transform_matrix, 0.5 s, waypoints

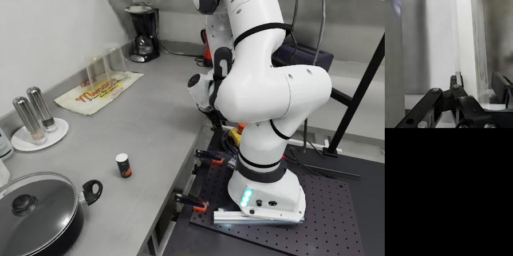R 440 170 -55, 28 -39 -88, -94 8 -34, 42. Camera -485 25 682, 74 25 -62, 32 -95 0
matrix: -0.196 -0.939 0.283 0.440 -0.919 0.075 -0.386 0.170 0.341 -0.336 -0.878 -0.055; gripper: 0.042

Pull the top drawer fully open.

matrix: -0.105 -0.974 0.202 0.373 -0.951 0.039 -0.307 0.196 0.292 -0.224 -0.930 -0.051
